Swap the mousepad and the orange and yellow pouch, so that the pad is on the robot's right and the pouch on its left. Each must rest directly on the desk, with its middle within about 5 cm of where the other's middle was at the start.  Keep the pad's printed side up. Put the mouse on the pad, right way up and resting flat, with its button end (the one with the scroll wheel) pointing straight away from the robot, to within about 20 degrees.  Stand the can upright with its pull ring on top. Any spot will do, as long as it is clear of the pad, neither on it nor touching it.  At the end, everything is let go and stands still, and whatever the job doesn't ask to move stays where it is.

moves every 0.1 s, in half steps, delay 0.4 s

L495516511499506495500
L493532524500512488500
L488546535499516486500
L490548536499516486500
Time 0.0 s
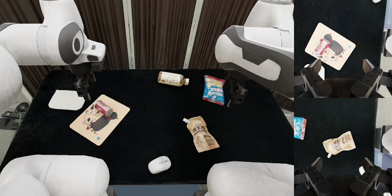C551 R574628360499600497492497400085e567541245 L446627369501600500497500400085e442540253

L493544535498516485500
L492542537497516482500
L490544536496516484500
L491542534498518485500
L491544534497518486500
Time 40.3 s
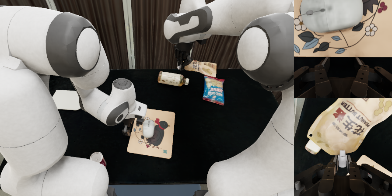C551 R543648427499600500540500408018e566542319 L481701369501600501482501402052e454542323

L555502491
L555502491498496499500
L555500491
L554500493499498502500
L556502492499496502500
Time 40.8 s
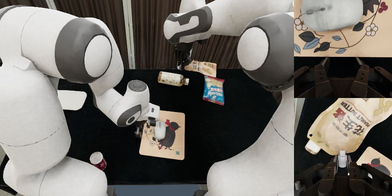C551 R543648427499600500540500408018e566542319 L494701367501600501484501401052e460543322

L556502492
L554502493
L554502493500496500500
L558500493
L556502492
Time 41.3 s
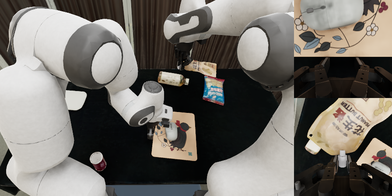C551 R543648427499600500540500408018e566542319 L508701364501600500487500401052e465545322

L553502494500496500500
L554502493
L556500492
L534500497
L529502499500498500500
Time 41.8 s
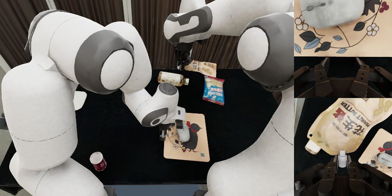C551 R543648427499600500540500408018e566542319 L521701362501600500490501401052e471547323

L527502498
L535502496500498500500
L525500497
L516500500
L514500499
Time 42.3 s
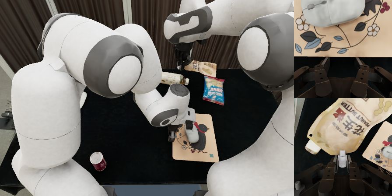C551 R543648427499600500540500408018e566542319 L530702361501600501491501400052e474548323

L520500498
L521502496498498499500
L518502497
L517502499
L512500500
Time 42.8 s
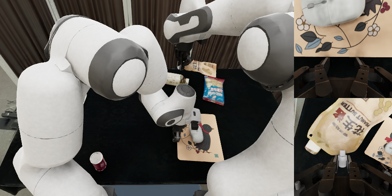C551 R543648427499600500540500408018e566542319 L535701361500600501491501400052e477549323

L508500498
hold
hold
hold
L486482501
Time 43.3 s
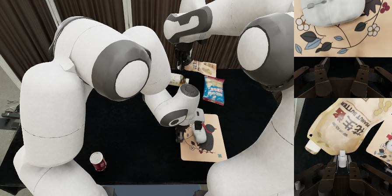C551 R543648427499600500540500408018e566542319 L538702360501600500492500400052e477549323

L468464502
L456440506
L459434506
L466434503
L475458499
L464466509
L455468517
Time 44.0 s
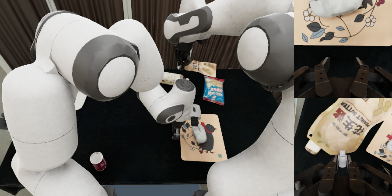C551 R543648427499600500540500408018e566542319 L532692362501600500492500400052e471544318

L458468519
L462472517
L463482515
L443478529
L433472534
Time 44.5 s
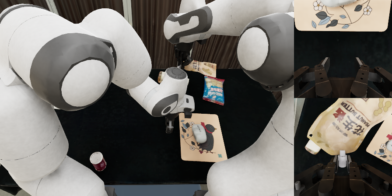C551 R543648427499600500540500408018e566542319 L522681365501600500492500400052e462538309

L437472530
L459482517
L461482518
L460482520
L442474530
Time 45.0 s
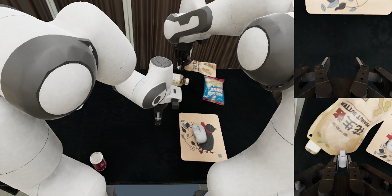C551 R543648427499600500540500408018e566542319 L509676371501600500492500400052e457536303

L436472532
L438472528
L458480519
L461482518
L460482520
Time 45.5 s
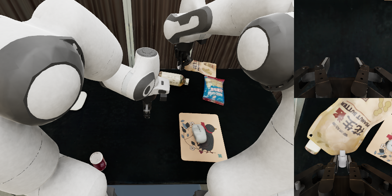C551 R543648427499600500540500408018e566542319 L497671378501600500492500400052e453534299

L447476526
L447476526
R484506492 L451478524
R466510486 L449478526
R451514480501498498490 L447476526
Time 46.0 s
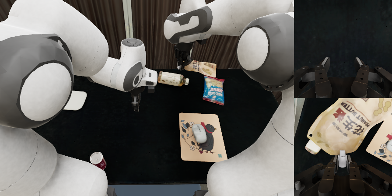C551 R543648427499600500540500408018e566542319 L485665384501600500492500400052e450534296

R449514481501496498490 L449476526
R451516480 L449476526
R450518482500496500490 L448478524
R450518482 L448478524
R448518482502498501490 L448478524
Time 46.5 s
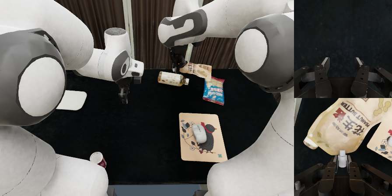C551 R534650424500600500542499409018e564542319 L473660391501600500492500400052e447533295

R444518480502496501490 L446474528
R439522477 L439472531
R437522476500496500490 L436474532
R455516485 L456484522
R457514486 L457482521
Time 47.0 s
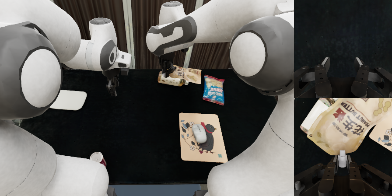C551 R521654418500600500545500411018e561542318 L460654398501600500492500400052e445533295

R449518483500498500490 L452478525
R431524475500496500490 L434472532
R449518483 L451482524
R464512490502498501490 L463484519
R462512489502496501490 L460482520
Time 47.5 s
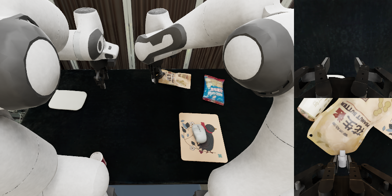C551 R507658413500600499548499412018e558543319 L447648404501600500492501400052e444534297

R444518480 L444476527
R441520478500498500490 L444478527
R448516485500496500490 L451480527
R450516486 L451478527
R448518482500498500490 L448478524
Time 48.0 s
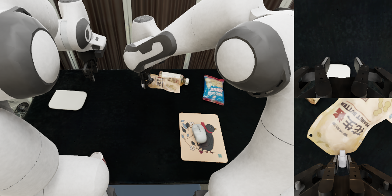C551 R494662407500600500551500414018e554545321 L434643411501600500492501400052e442534301

R446518481500496500490 L451480524
R448518482 L456482522
R447516484499498502490 L459482522
R448518482500498500490 L463482519
R446518481500496500490 L465484516
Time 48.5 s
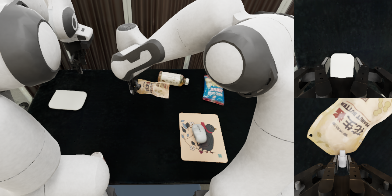C551 R481666402501600500554499416018e549548324 L422638417501600500492500400052e440535305

R446518481 L470486515
R446516481499498502490 L473488514
R449516483502498501490 L474490512
R449516481500496500490 L474490512
R446516481 L475490511
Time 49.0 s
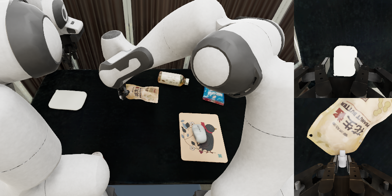C551 R467671397500600500556499417018e544552327 L413634422501600500492500400052e439537310

R445518483500498500490 L478490510
R448518485500496500490 L479490508
R449518481 L478490510
R448516482 L485494505
R448516482500498500490 L495498501
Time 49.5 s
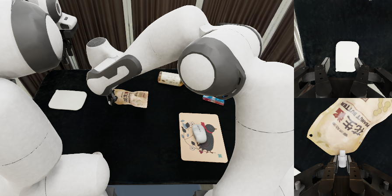C551 R453674392500600500559500419018e537556329 L407631426501600500492500400052e438538313

R446518481500496500490
R448518482
R448516482500496500490
R448516482
R448518482
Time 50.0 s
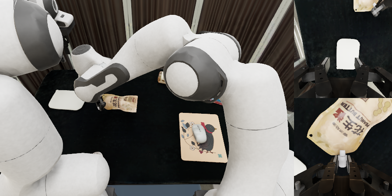C551 R440679386500600500561500421018e530563331 L405630427501600500492500400052e437538315

R448520482500498500490
R449522483500496500490
R452522483
R462528489500498500490
R470534491
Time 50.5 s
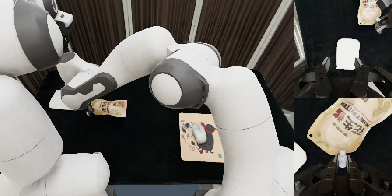C551 R427683381500600500563500423018e522570331 L405630427501600500492500400052e437538315

R485538498
R493538500
R496522502
R497518501
R497518501
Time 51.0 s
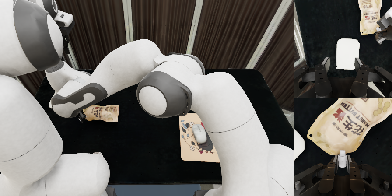C551 R418690378500600500565500424018e516577331 L405630427501600500492500400052e437538315

R498520499
R497520501
R497514501
R497516501
R497512501
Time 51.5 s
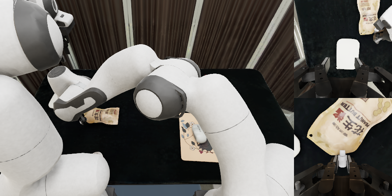C551 R418696378500600500565500424018e515581332 L405630427501600500492500400052e437538315

R497512501
R497514501
R498516499
R497512501500500500527
R497504501500500500527
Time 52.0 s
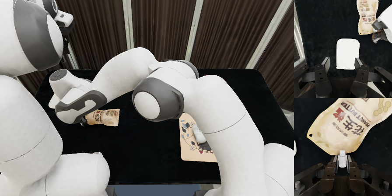C551 R418698378500600500565500424018e514583332 L405630427501600500492500400052e437538315

R497504501500500500527
R498504499499500502519
R501506498499500502511
hold
hold
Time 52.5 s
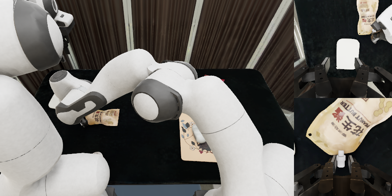C551 R418700378500600500565500424034e513584332 L405630427501600500492500400052e437538315

hold
hold
hold
hold
hold
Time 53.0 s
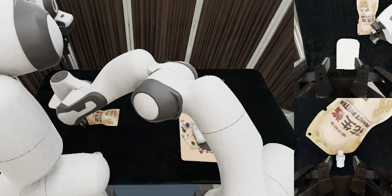C551 R418700378500600500565500424045e514583332 L404630427501600500492500400052e437538315

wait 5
R500478500
R500456500
R502426501499500497512
R504414498499500497512
R501408498498500499527
R504406498500500500519
R505422499500500500528
R504440498501500498521
R502476497499500497512
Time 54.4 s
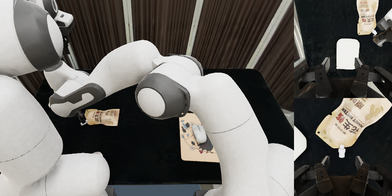C551 R417683378500600500565500424057e516576330 L404630427501600500492500400052e437538315

R503494499
hold
hold
hold
hold
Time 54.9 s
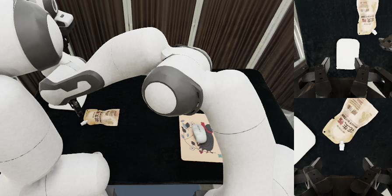C551 R418670378500600500565500424085e519570328 L404630427501600500492500400052e437538315

hold
hold
hold
hold
hold
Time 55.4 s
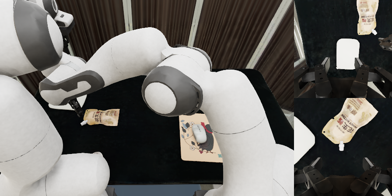C551 R418670378500600500565500424085e519570328 L404630427501600500492500400052e437538315

hold
hold
hold
hold
hold
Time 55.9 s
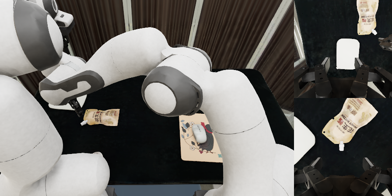C551 R418670378500600500565500424085e519570328 L404630427501600500492500400052e437538315

done
